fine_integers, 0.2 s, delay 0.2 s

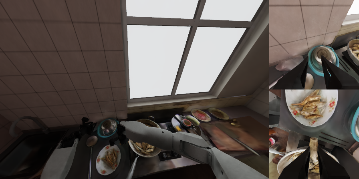R 474 160 149, 0 6 -100, 87 50 3, 20. L 580 433 251, 90 -24 -37, -26 -97 1, 39. Base. Camera 149 61 870, 86 0 -51, -1 -100 0
47377,16006,14947,-15602,-26908,-848,1989,58041,43282,25111,24628,-3175,16622,3907,0,0,0

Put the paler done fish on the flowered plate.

44836,21286,13956,-15699,-26804,-644,1674,58042,43276,25110,24632,-3173,16621,4024,0,1,1
